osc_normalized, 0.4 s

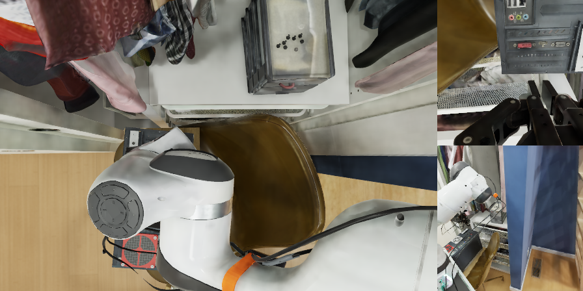R 354 370 20, 22 -1 -98, -24 97 -6, 13. Camera 372 317 731, 5 -7 -100, 37 -93 8

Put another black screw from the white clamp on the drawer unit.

[-0.057, 0.202, -0.184, 0.012, 0.035, 0.019, 0.71]
